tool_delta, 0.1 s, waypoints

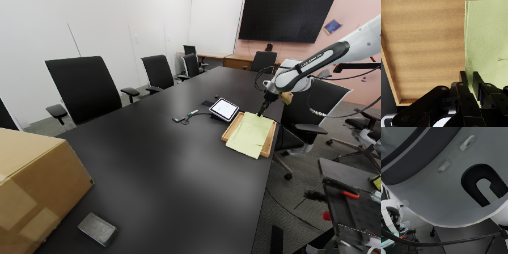R 473 443 800, -15 98 13, -56 2 -83, 8. Camera 574, 1 57 82, 100 -2 0

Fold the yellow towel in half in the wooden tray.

R490462523497498497493
